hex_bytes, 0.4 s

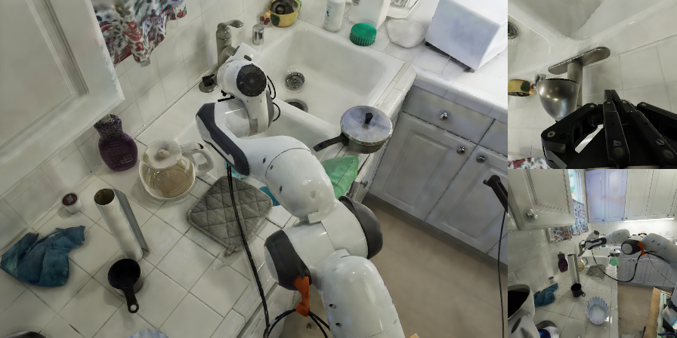R -102 839 945, -28 61 74, -94 0 -35, 0. Camera 1215, 0 81 59, 100 0 0

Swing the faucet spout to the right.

80C7E07FB80980D806FFF
